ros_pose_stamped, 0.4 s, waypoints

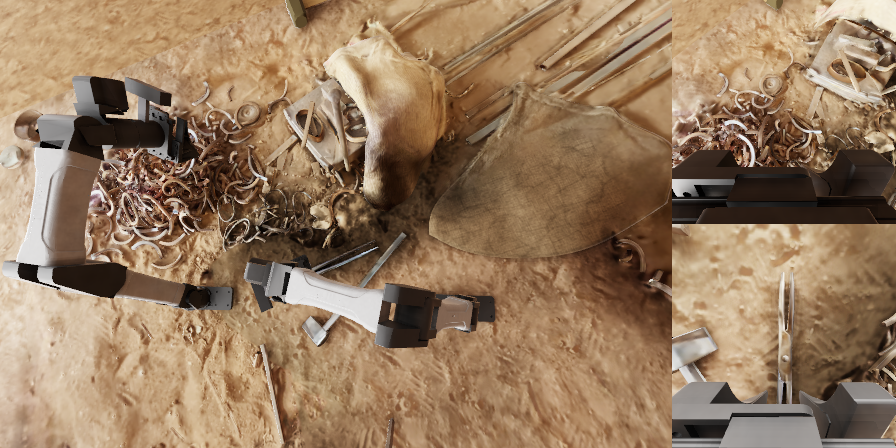R 87 28 29, -8 14 -99, 90 43 -2, 48. L 393 332 203, 43 -20 -88, -42 -91 1, 50. Camera 119 -126 794, 15 11 -98, 2 -99 -11
right_pose: {position: {x: 0.0867, y: 0.0284, z: 0.0289}, orientation: {x: -0.532, y: -0.843, z: -0.035, w: 0.072}}
right_gripper: {position: 0.0480}
left_pose: {position: {x: 0.3930, y: 0.3324, z: 0.2034}, orientation: {x: 0.947, y: -0.206, z: 0.241, w: 0.056}}
left_gripper: {position: 0.0502}

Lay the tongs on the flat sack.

right_pose: {position: {x: 0.0860, y: 0.0296, z: 0.0079}, orientation: {x: -0.544, y: -0.836, z: -0.036, w: 0.070}}
right_gripper: {position: 0.0478}
left_pose: {position: {x: 0.3930, y: 0.3324, z: 0.2034}, orientation: {x: 0.946, y: -0.206, z: 0.242, w: 0.056}}
